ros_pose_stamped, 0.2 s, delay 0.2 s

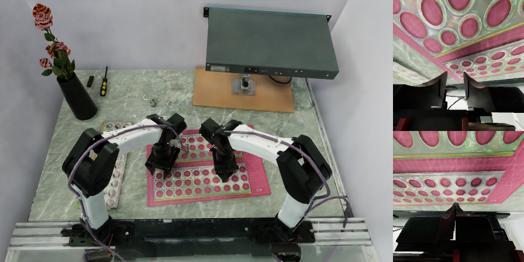R 183 -112 45, -1 -2 -100, 8 -100 2, 0. L 208 120 33, -5 4 -100, -35 -94 -2, 43. Camera -170 6 949, 52 -2 -85, -2 -100 1
right_pose: {position: {x: 0.1831, y: -0.1124, z: 0.0452}, orientation: {x: 0.999, y: 0.040, z: -0.008, w: 0.012}}
right_gripper: {position: 0.0000}
left_pose: {position: {x: 0.2079, y: 0.1204, z: 0.0329}, orientation: {x: -0.983, y: 0.179, z: 0.026, w: 0.014}}
left_gripper: {position: 0.0427}

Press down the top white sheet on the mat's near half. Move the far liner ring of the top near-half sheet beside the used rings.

right_pose: {position: {x: 0.1830, y: -0.1085, z: 0.0452}, orientation: {x: 0.999, y: 0.041, z: -0.006, w: 0.008}}
left_pose: {position: {x: 0.2141, y: 0.1200, z: 0.0440}, orientation: {x: -0.984, y: 0.179, z: 0.006, w: 0.004}}
left_gripper: {position: 0.0439}
